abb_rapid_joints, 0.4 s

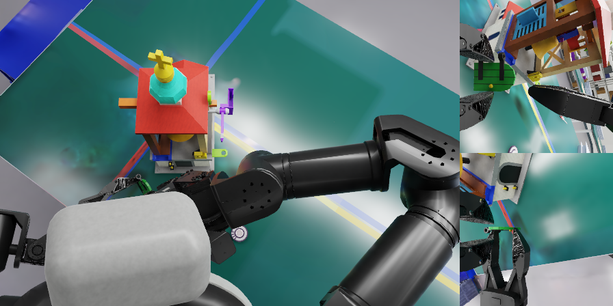R joints -87 -41 106 -137 52 -15 50, 266 62 171, 19 53 -83, -62 72 31, 21. L joints 99 112 26 -121 25 -28 40, 279 104 109, 61 -72 -32, -79 -57 -24, 43. Camera 78 -111 1114, 29 2 -96, 6 -100 0
T_ROB_R: MoveAbsJ [-86.9,-41.0,106.1,-136.9,52.2,-14.8,50.2], vmax, fine, tool0;
T_ROB_R: g_MoveTo 20.9;
T_ROB_L: MoveAbsJ [99.1,112.2,26.1,-121.3,25.0,-27.7,39.9], vmax, fine, tool0;
T_ROB_L: g_MoveTo 43.3;

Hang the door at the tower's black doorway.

T_ROB_R: g_MoveTo 20.1;
T_ROB_L: MoveAbsJ [99.7,112.8,26.7,-121.3,25.3,-27.7,40.3], vmax, fine, tool0;
T_ROB_L: g_MoveTo 0.0;
